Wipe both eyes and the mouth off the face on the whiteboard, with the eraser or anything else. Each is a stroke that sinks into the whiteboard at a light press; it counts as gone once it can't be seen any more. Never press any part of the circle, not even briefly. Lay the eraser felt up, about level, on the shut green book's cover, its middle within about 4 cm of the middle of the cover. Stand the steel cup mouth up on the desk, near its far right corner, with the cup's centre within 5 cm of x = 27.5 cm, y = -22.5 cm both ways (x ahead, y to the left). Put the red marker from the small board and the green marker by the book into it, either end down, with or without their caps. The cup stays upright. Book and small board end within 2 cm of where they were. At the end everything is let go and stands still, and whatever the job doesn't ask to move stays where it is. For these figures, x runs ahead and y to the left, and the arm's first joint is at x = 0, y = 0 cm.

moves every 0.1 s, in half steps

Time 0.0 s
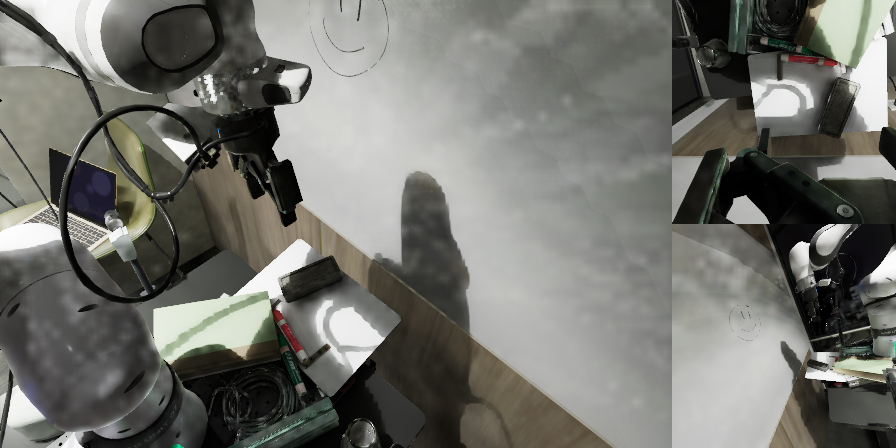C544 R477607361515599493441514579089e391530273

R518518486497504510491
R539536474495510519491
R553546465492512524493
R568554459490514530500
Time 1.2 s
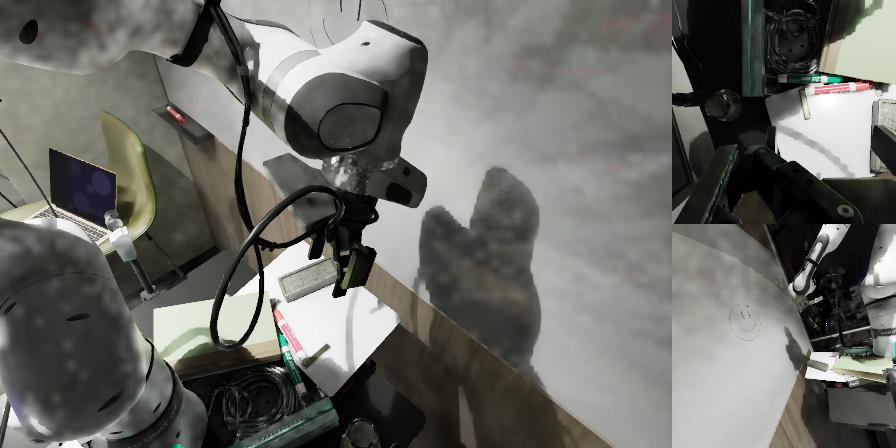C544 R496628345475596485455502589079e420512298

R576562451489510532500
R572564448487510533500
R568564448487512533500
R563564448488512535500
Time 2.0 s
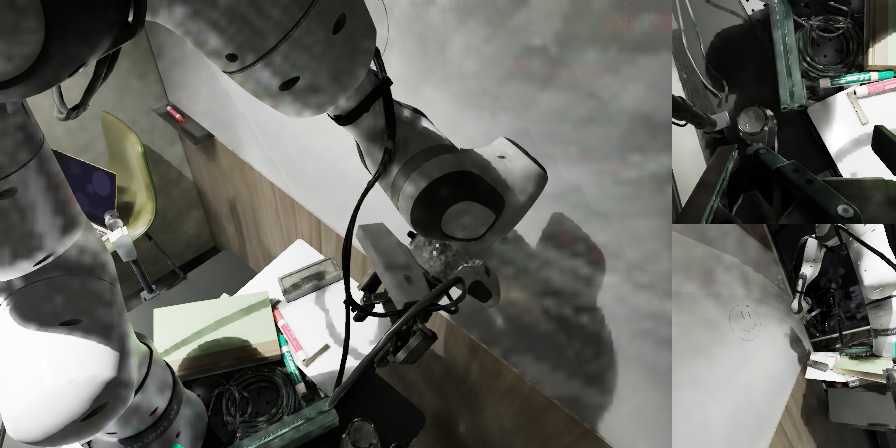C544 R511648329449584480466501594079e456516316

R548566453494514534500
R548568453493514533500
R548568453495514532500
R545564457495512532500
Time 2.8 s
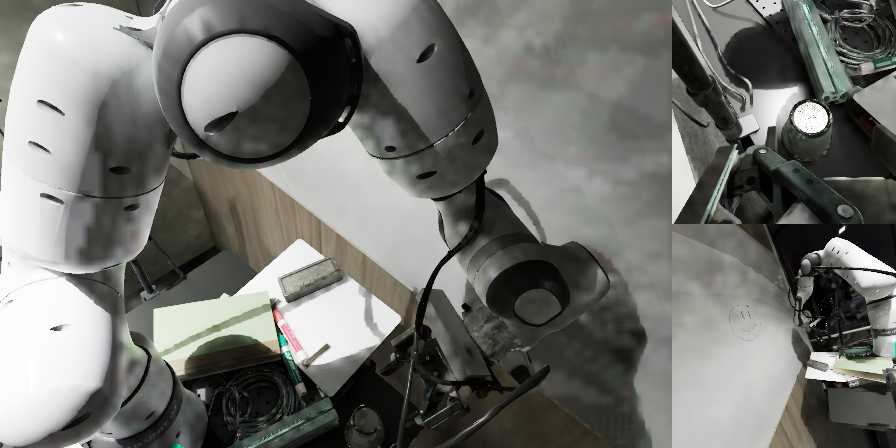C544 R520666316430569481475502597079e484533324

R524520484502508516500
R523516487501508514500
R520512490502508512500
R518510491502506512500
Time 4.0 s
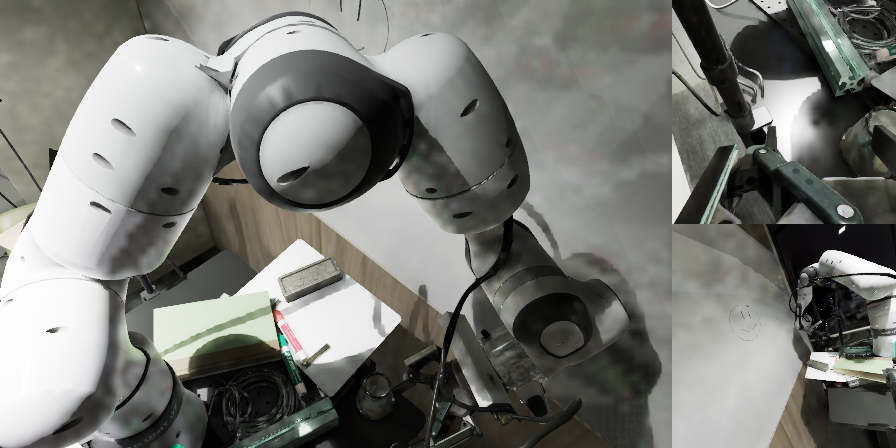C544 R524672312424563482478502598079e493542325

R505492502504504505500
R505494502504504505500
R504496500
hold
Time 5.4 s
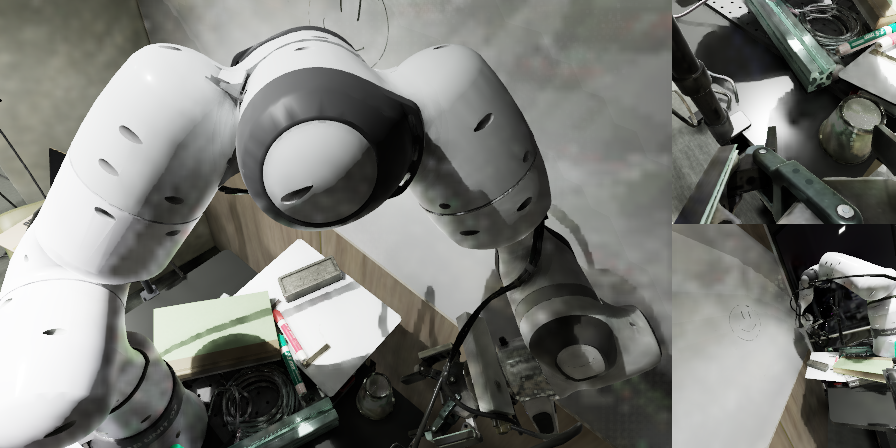C544 R526671316422562503501497600079e495544321

R519502521494560502500
R516504524495558504500
R512504525495558508500
R497506531498552518500
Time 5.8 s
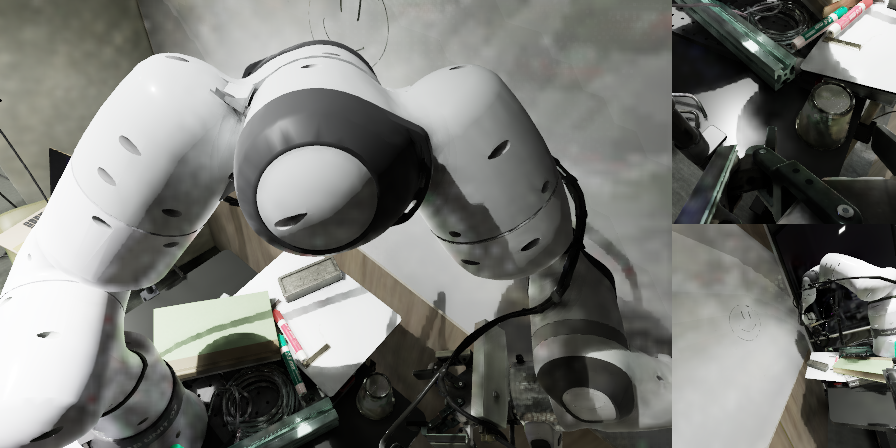C544 R529671320424560526529496596079e497546316

R483508534502548527500
R466514533508532538500
R453520533512520547500
R450530530516510552500
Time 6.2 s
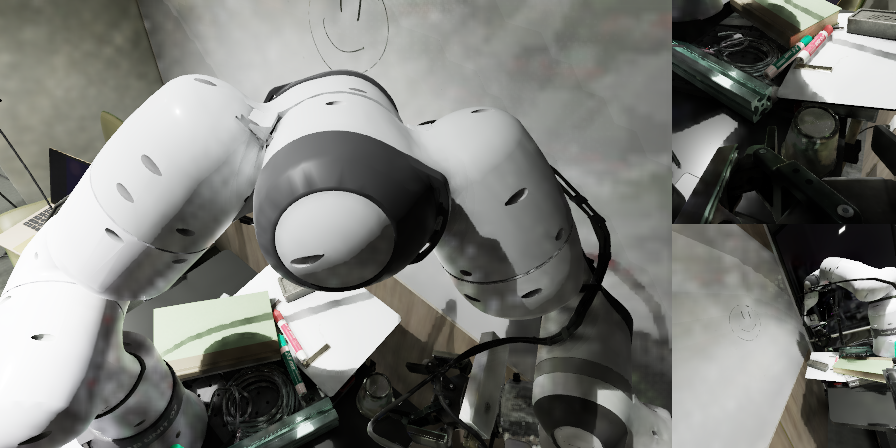C544 R523671325420544541544496590079e501552313

R453538529517504554500
R463546525518502553500
R473546519517502549500
R485538512511502539500
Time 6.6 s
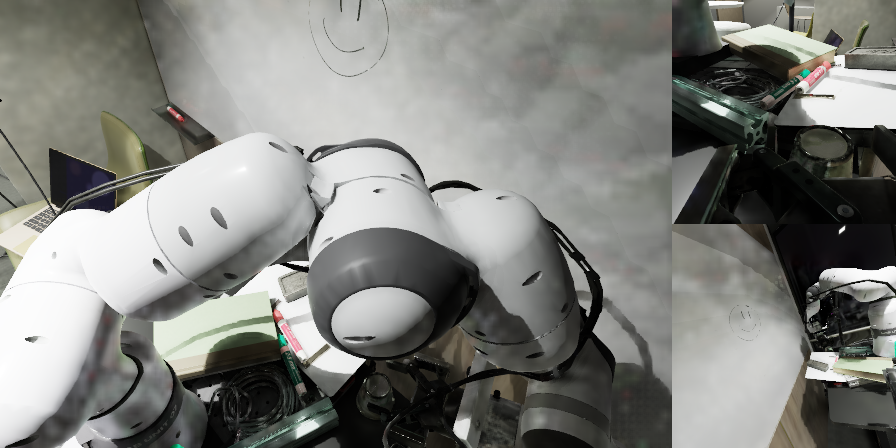C544 R515676329413518545545496589079e508567310

R492534507505502528500
R498528505501502519500
R500520506497500514500
R500516506495500510500
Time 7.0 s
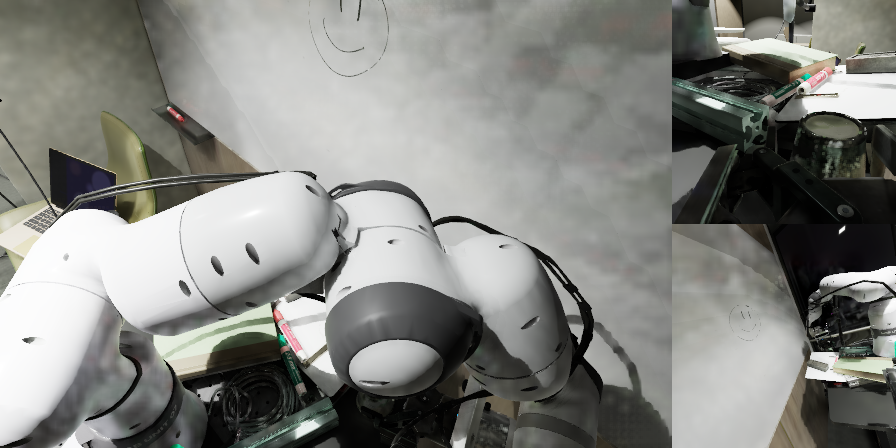C544 R513680330411508546546496589079e511578308

R498516507495500510500
R496516506495502510500
R496518506495502510500
R495516504495502508500
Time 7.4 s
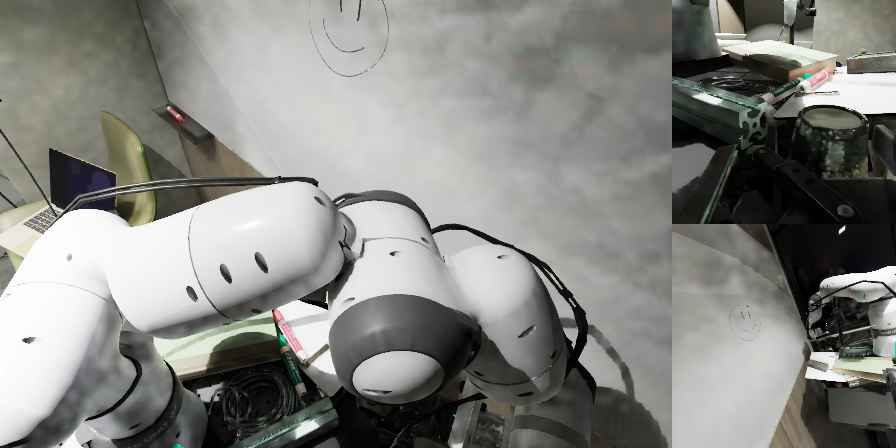C544 R512682331411505545545496589079e511581308

R499512503494502507500
R503506501494502507500
R504502500493502505500
R504500500493502505500
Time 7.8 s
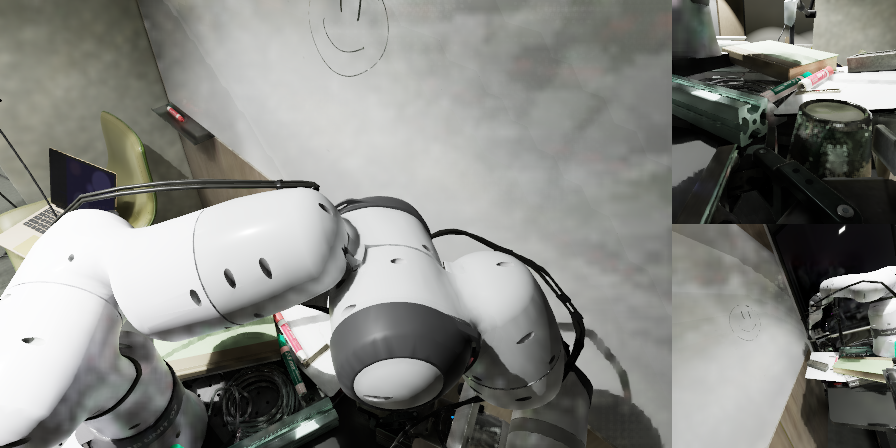C544 R512683331411504545545496589079e511583308

R503502501491502505500
R503502501493502505500
hold
hold
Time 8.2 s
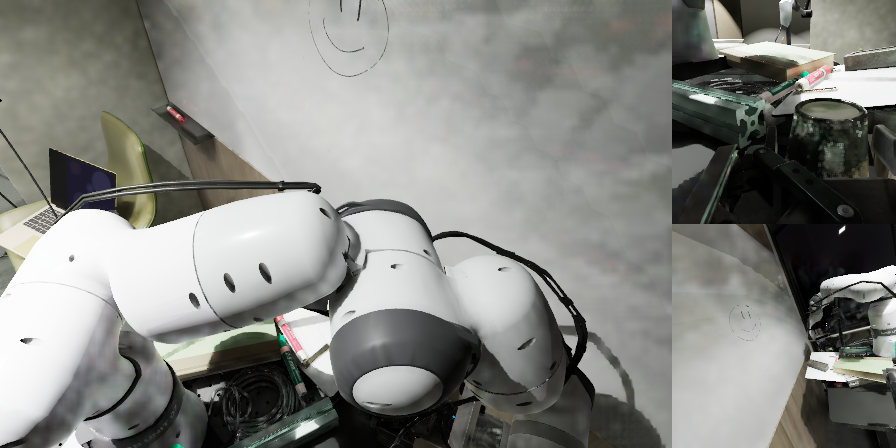C544 R512683331411503546546499589079e511583307

hold
hold
hold
hold
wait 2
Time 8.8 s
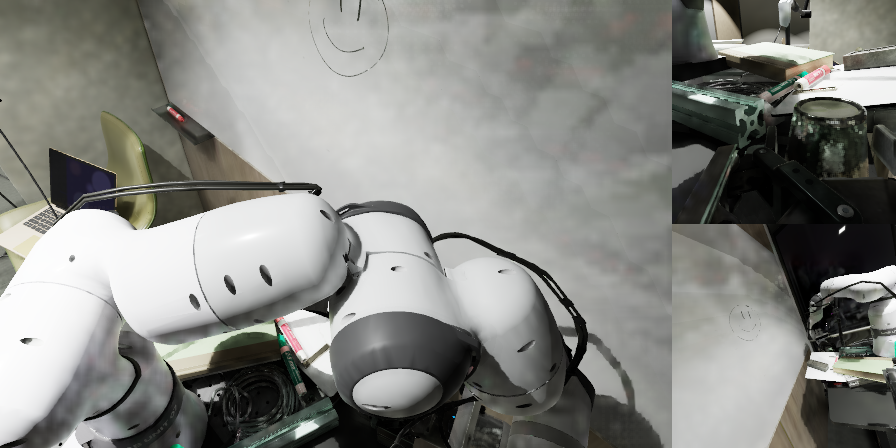C544 R513684331412503547547500588079e511583307

R497498499500498500460
R497500499500498500460
R497500499499500498460
R499500498499500498460
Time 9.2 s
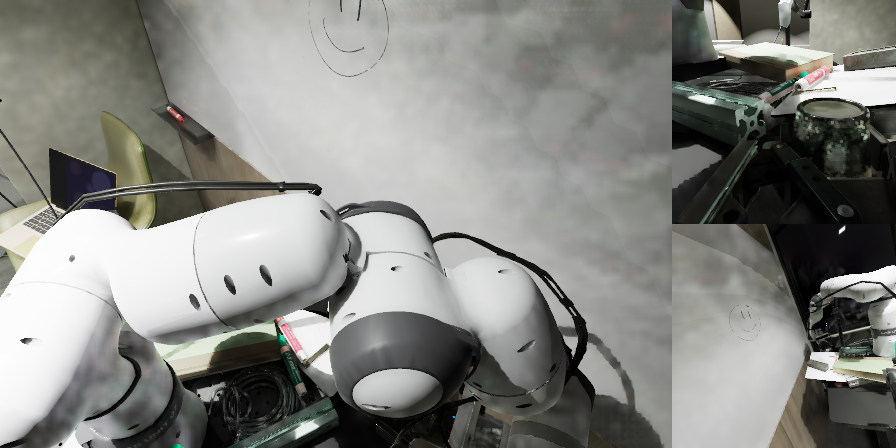C544 R513684332412503547547500589060e511583307

R499500498499500498460
R499500498499500498460
R499500498499500498460
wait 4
R508462486495494504490
R518424474490490508490
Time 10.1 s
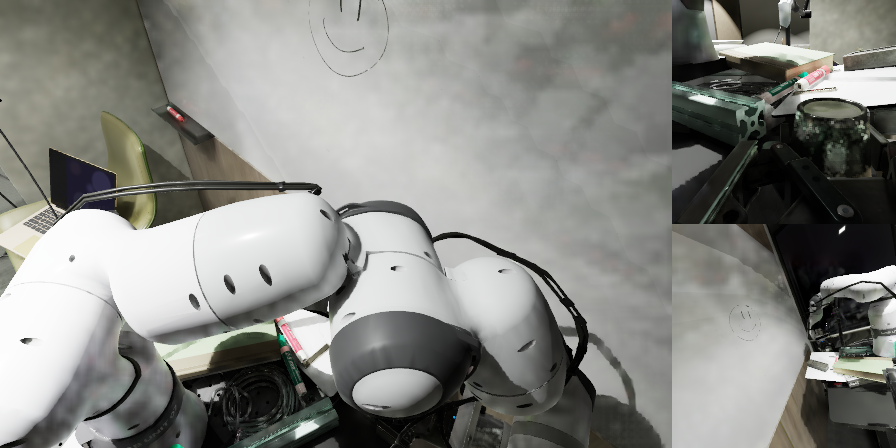C544 R513682331411503546546501589060e511583307

R525412448482484515490
R530416428476480520490
R527438427476482520490
R517466450438486535490
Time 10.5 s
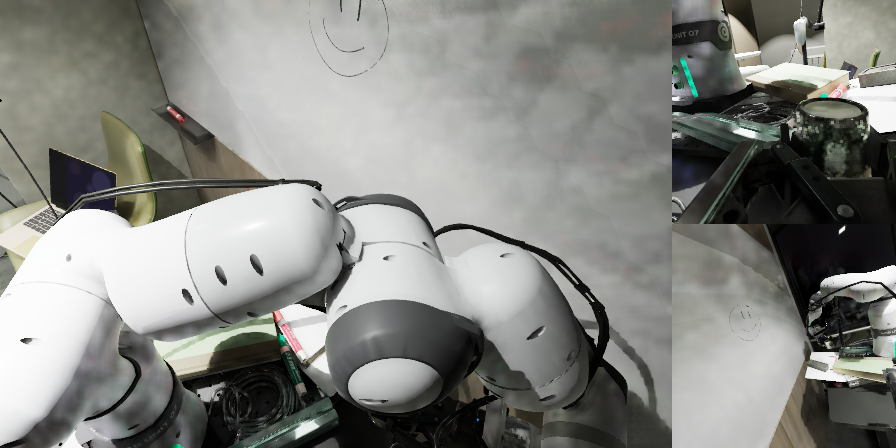C544 R517671322408501540540515591060e511580307

R507486474403492548490
R501500491374492557490
R499506503363494562490
R502506510357496564490
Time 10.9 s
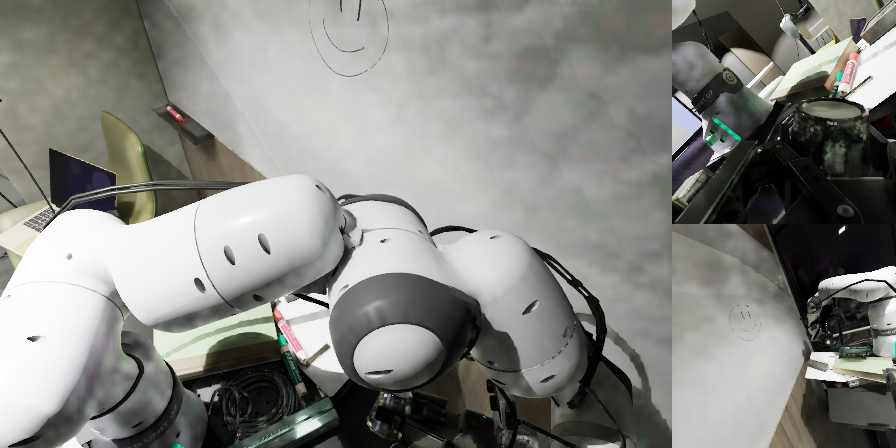C544 R517670318407501537526573563060e511582312

R504504511355498563490
R505504509353498564490
R507504506353498564490
R506504504353500564490
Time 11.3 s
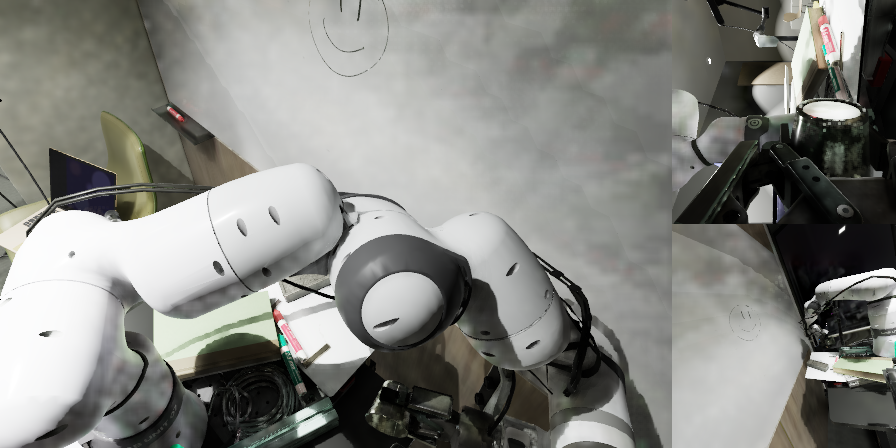C544 R516670319407500536498600493060e511585320

R506506504352500562490
R504506505352498562490
R504506505353498564490
R504506505353498564490
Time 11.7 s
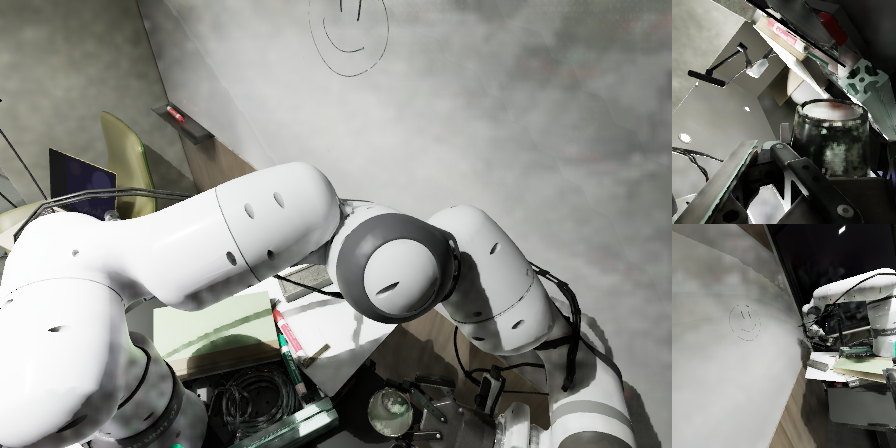C544 R517669318407500536472561426060e510590326

R504506505353498564490
R503532503394498548490
R503552503436500529490
R503554503470500518490e496578495
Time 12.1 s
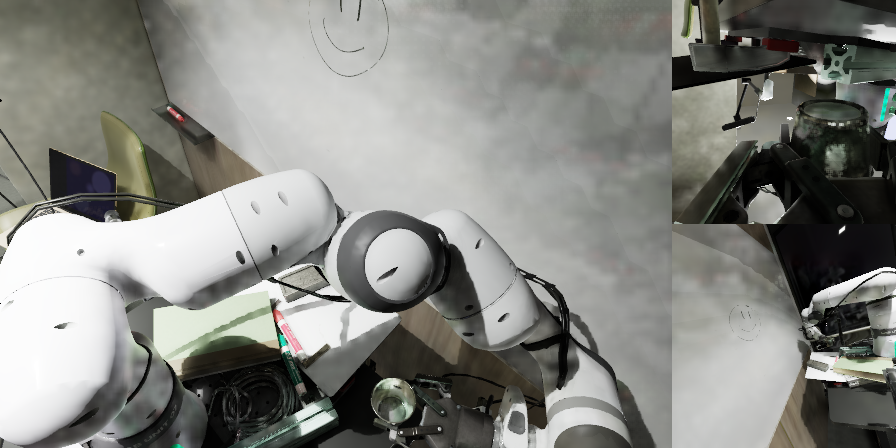C544 R517673319407500536464509407060e509596330

R504554500485500512490e496578489
R504548499491500510490
R504542500495498508490
R505534502497498508490
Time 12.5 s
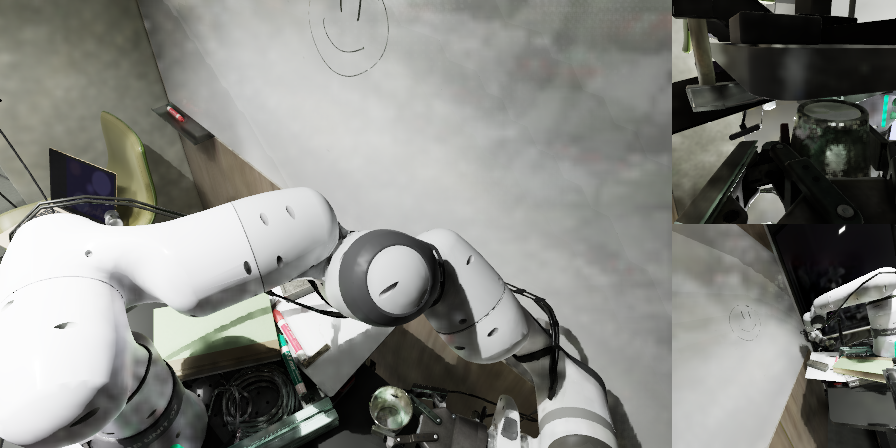C544 R516680319407500536464502407060e508603329

R506528504498500505490
R508520503
R509518501
R509518501
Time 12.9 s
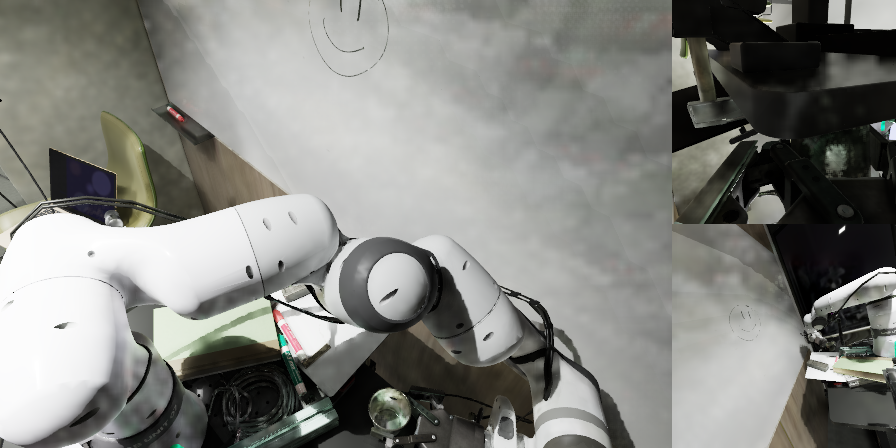C544 R516682319406500535465500406060e508606329

R509516501
R507516502502502506490
R506516500502502506490
R504512500502502506490
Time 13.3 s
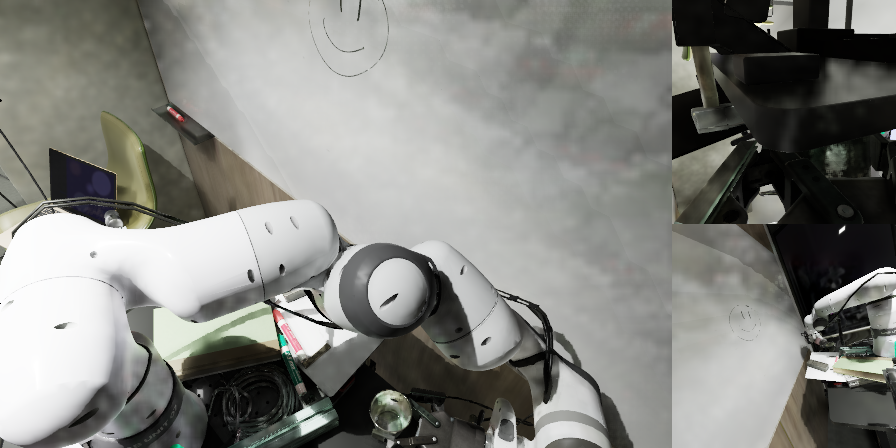C544 R517684319406500535465499406060e508608328

R504510500504502505490
R504510500
R504510500
R504510500
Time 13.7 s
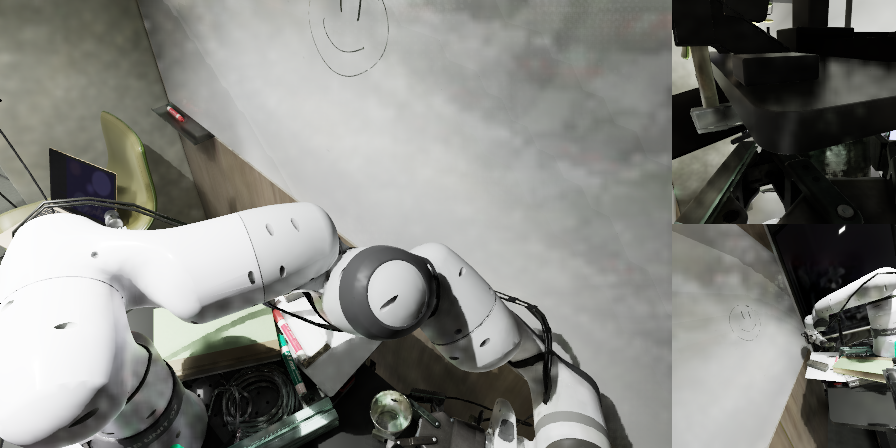C544 R517684319406500535465499406060e508609328

R504510500
R503510501
R502510499
R502510499
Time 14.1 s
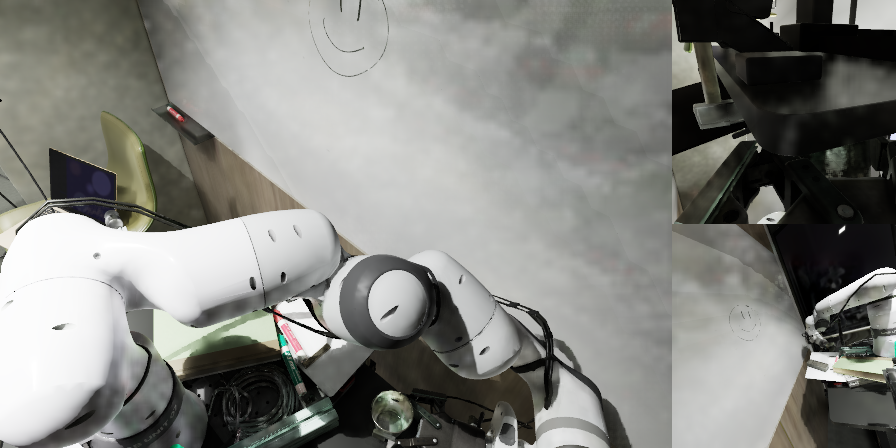C544 R517684319407497537463501407060e508611326

R500510500
R500512500
R500512500
R500512500
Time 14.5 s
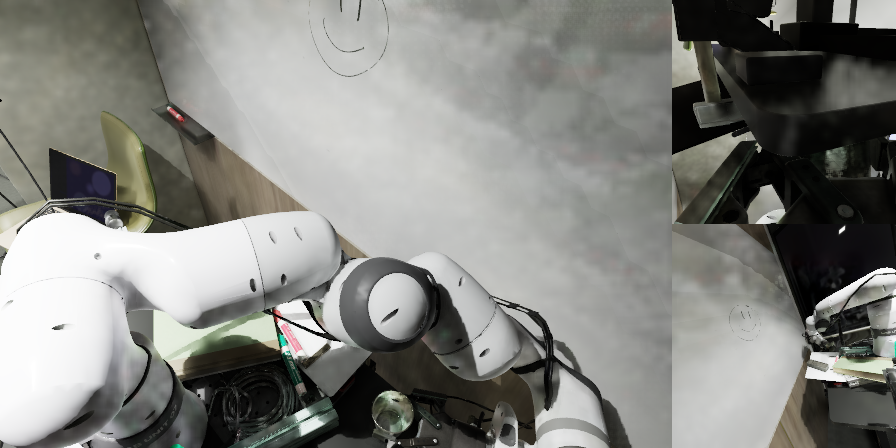C544 R517684319407496536464501407060e508612325

R500506500
R500500500
R500500500497500497529
R500500500497500497529
R500500500497500497529
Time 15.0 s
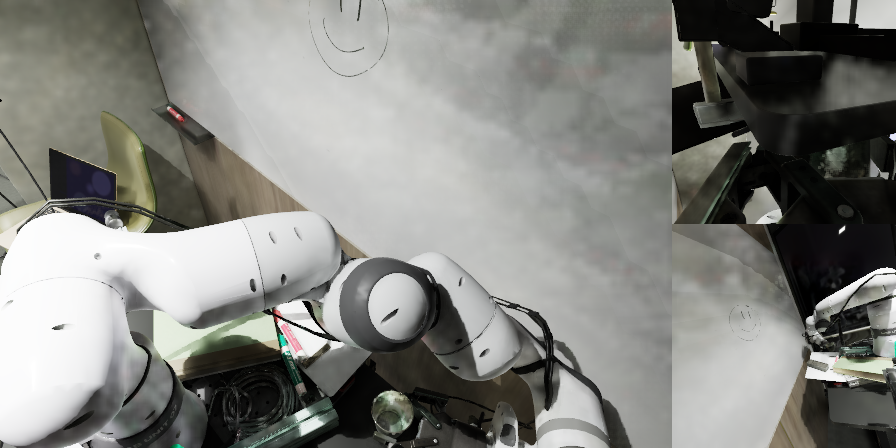C544 R517684319407496536463501407071e508612325

R500500500497498497522
R500500500497498497513
R499498503497498497505
R499496503
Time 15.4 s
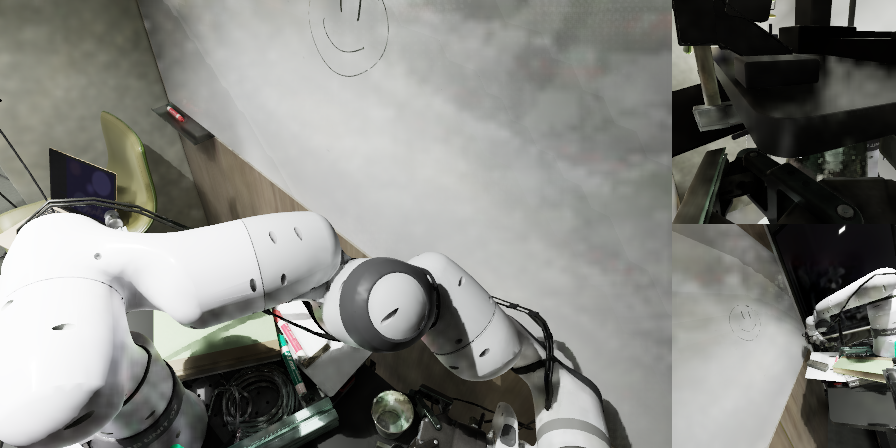C544 R517685319407498536464501407089e508612325

R499494503
R497494503
R496494501
R498494501
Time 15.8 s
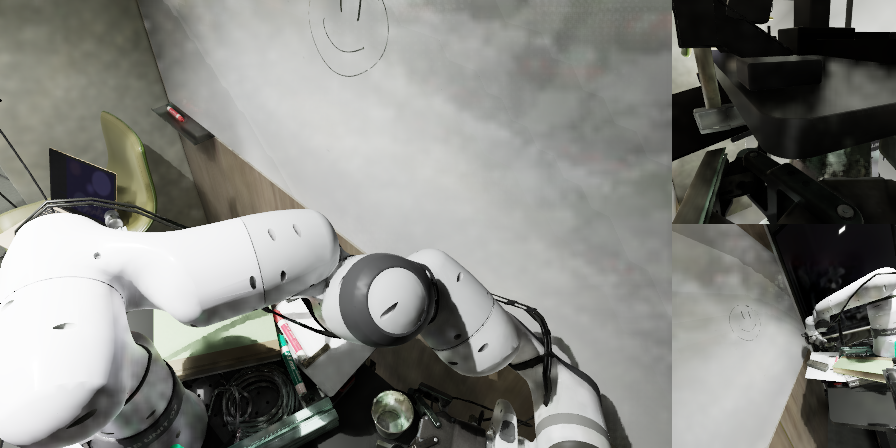C544 R517685319406498535465500406089e507611327

R497494499
R499494498
R507452495510502498500
R516412492519500495500
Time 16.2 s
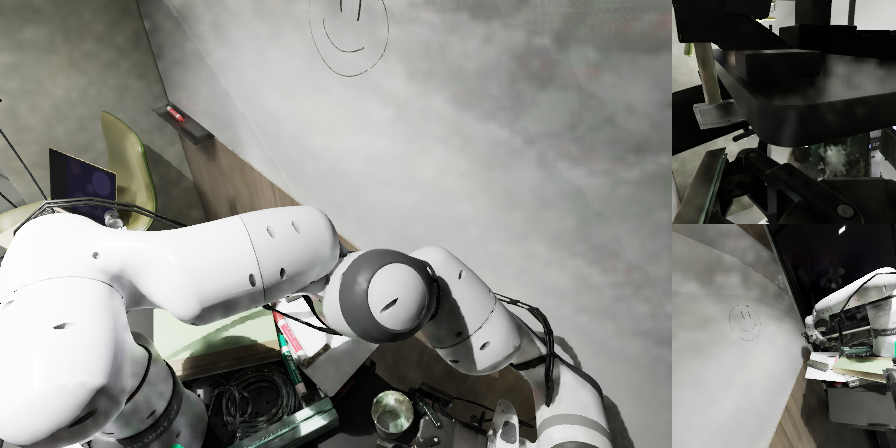C544 R517682319407499536464501407089e508609327

R515386494534500489500
R513376499544500485500
R506382504549502483500
R498390505552502484500
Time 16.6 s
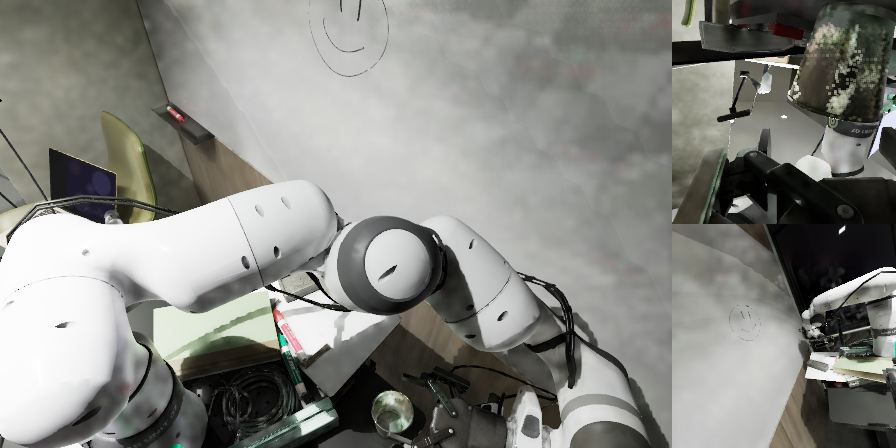C544 R520667318406500535466521409089e509598330

R493424505537502490500
R491454504525502497500e499460503
R491478504515502501500e501480497
R492492501510500503500
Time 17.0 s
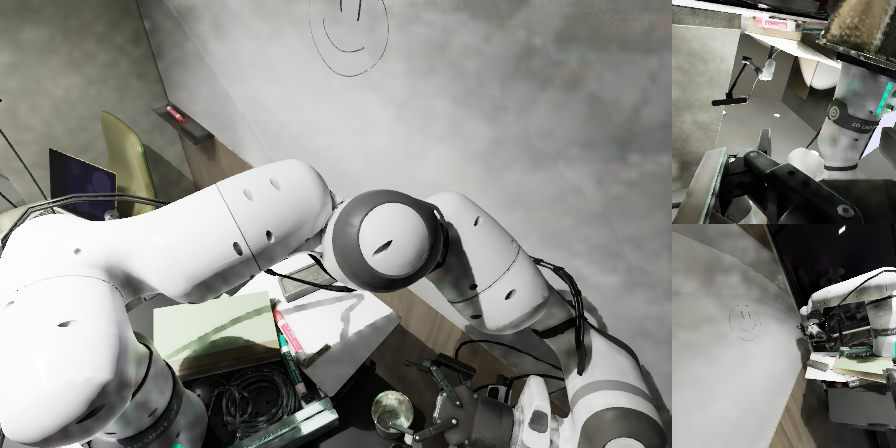C544 R520659318407500536466532412089e508591332

R495498498507500502500
R499500496506500500500
hold
R503500497
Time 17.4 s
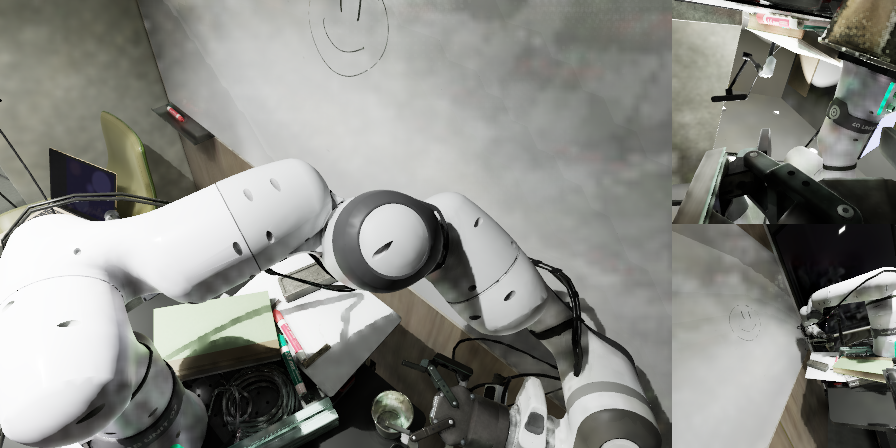C544 R519659318407498536465534412089e508591332

R505498496
R506500498
R504500499
hold
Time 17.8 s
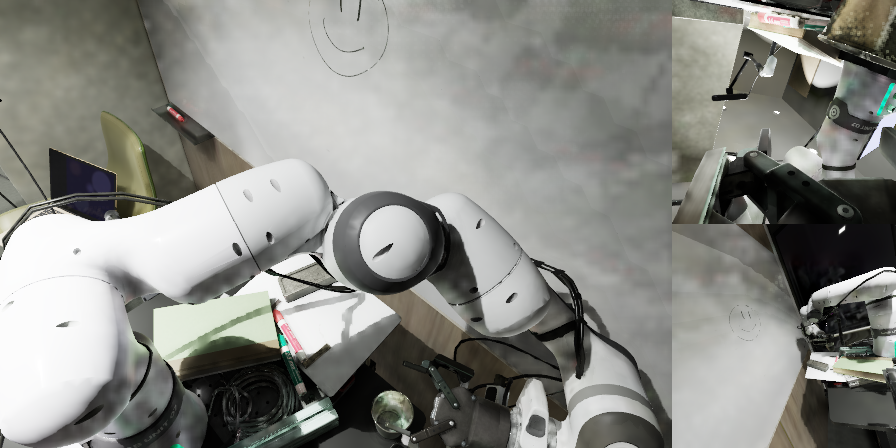C544 R519659318407498537465535413089e509591331

hold
hold
R502502499543500483460
R502502499586500467460
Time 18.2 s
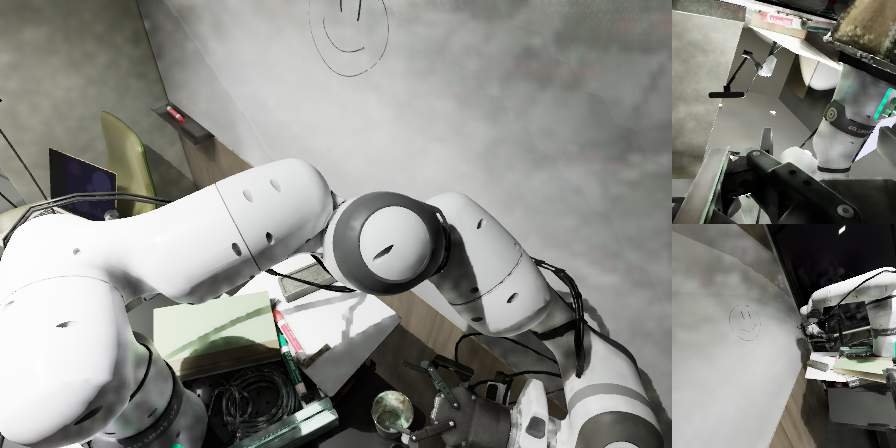C544 R519660318407498536467545417081e509590330

R502500499621502453460
R504496499636504447460
R504492499644506444460
R502492499647506443467
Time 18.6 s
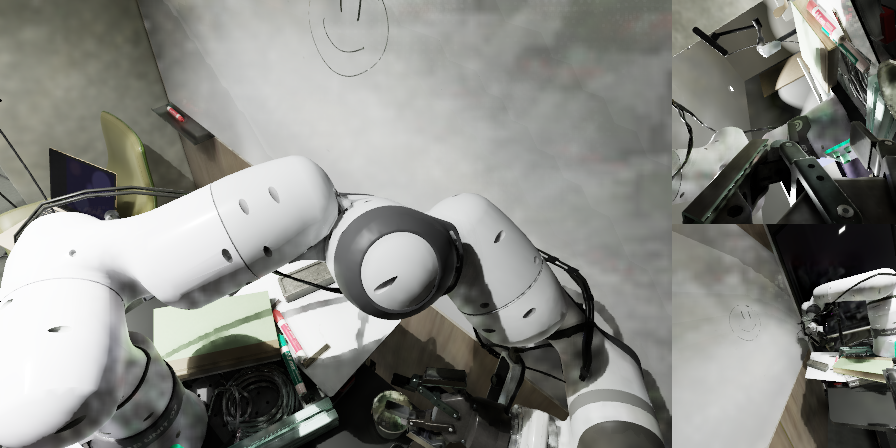C544 R520660318406499535487593467044e510585324

R498492501648506445476e504450432
R493494503648504445485e502454433
R489496504649506447494
R487496505649506447500
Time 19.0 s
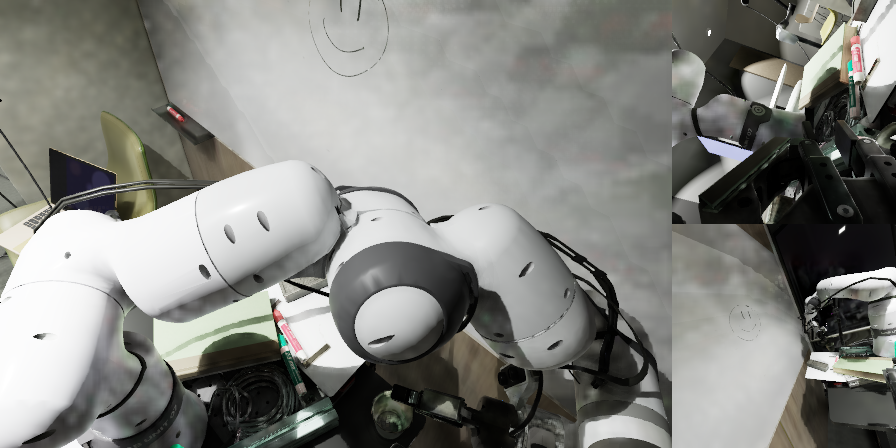C544 R522660318406501535516589542024e510579314

R470500522599502451500
R453504540550502453500
R438502556512504454500
R425494568496504457500
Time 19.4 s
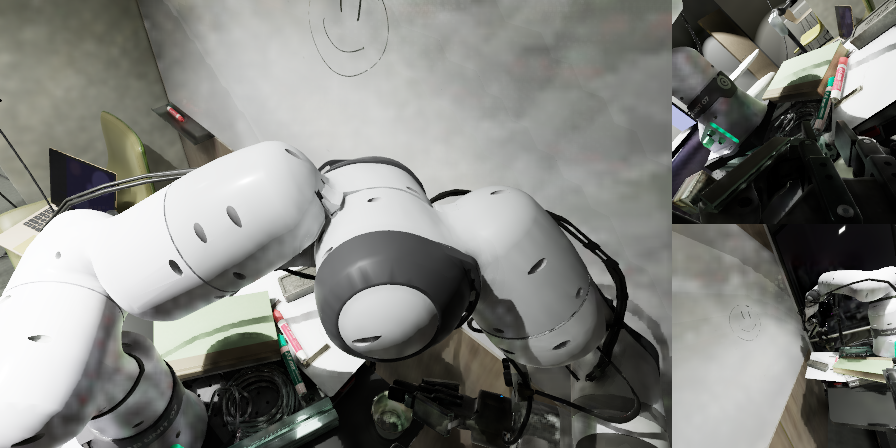C544 R521662321408515537538566565024e507567312

R419488572487506456500
R412488573485508456500
R410492567485512456500
R406496562485516456500
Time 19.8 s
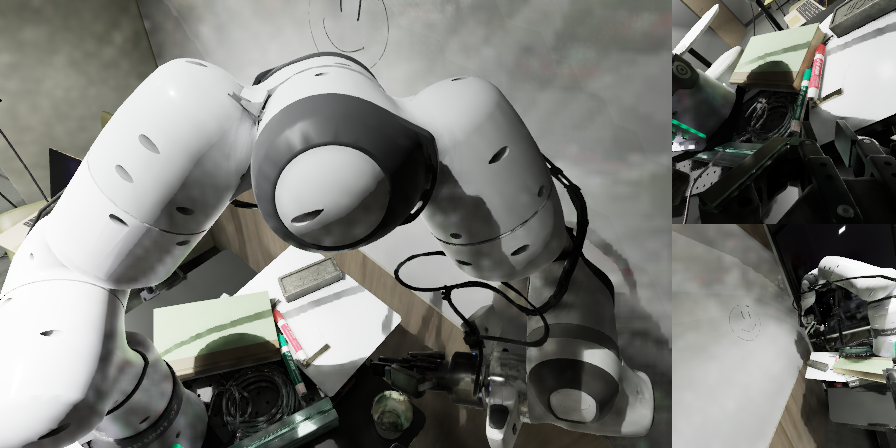C544 R515662331415541534553558562024e496546320

R404502552485518456500
R401506545485520456500
R397512534483520457500
R394516524483520457500
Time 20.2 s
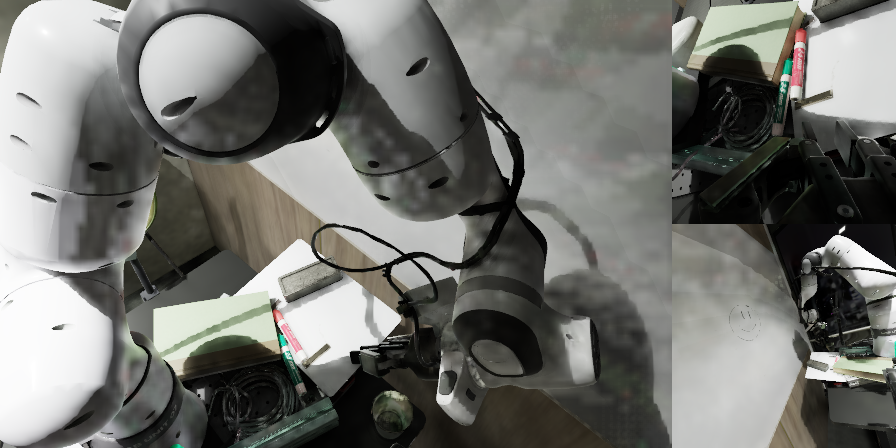C544 R508665336430564532568546557024e479529321

R389522507485520461500
R390524493486520465500
R398522486491520471500
R407520482492520479500
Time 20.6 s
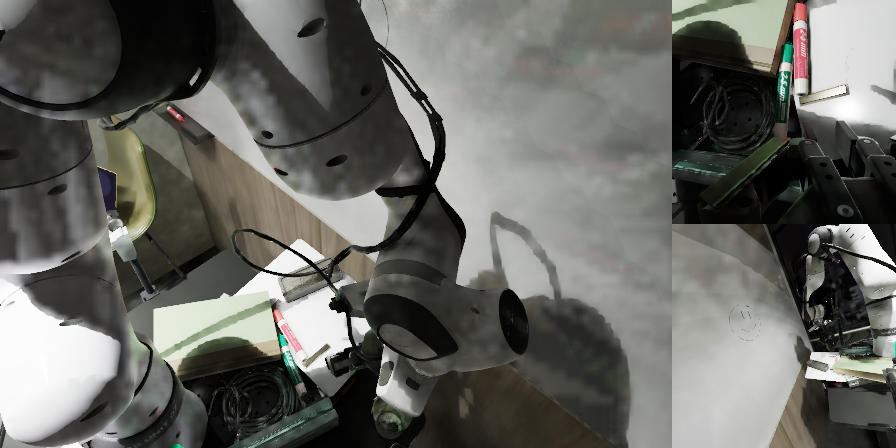C544 R498669335447579529579534552024e464518317

R419516484494518485500
R428516487496516489500
R436514490495514493500
R443514492497512497500
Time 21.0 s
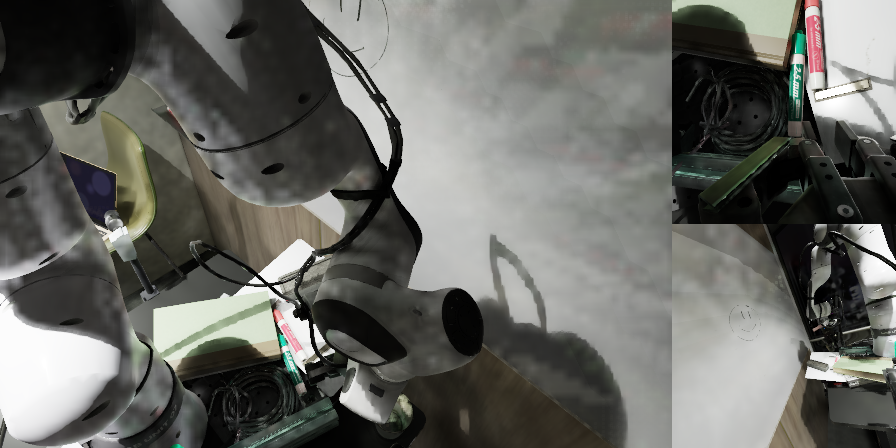C544 R493670333456585528583527549024e456515313

R447512495497512499500
R450514494497512499500
R450514494497512499500
R450514494498512501500
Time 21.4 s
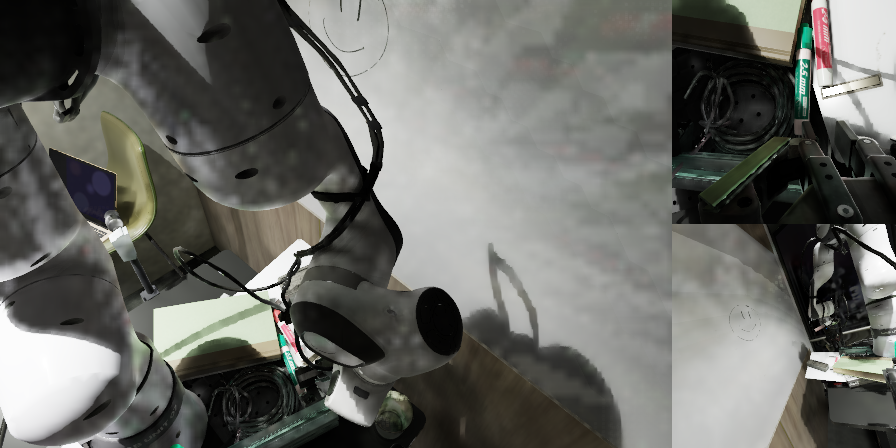C544 R490672331460587527584524548024e453514311

R454510497499512503500
R457508500500512504500
R462506502500512506500
R464506501501510508500
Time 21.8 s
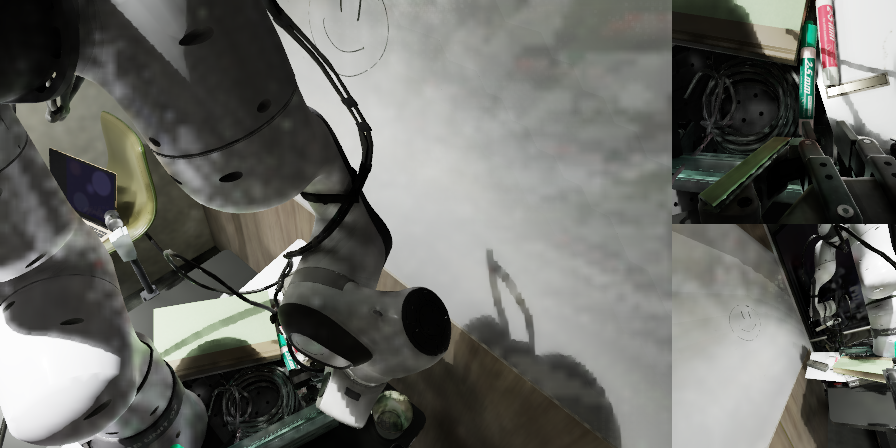C544 R489672331462588527585522548024e451513310

R465508503499510509500
R464508501499510509500
R468506502499510509500
R479504502500508506500
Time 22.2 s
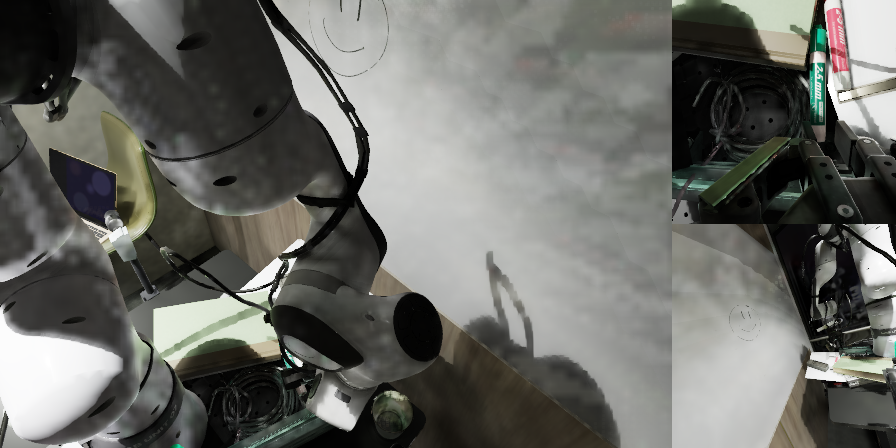C544 R485673331460587528586525545024e451513310

R492502501
hold
hold
hold
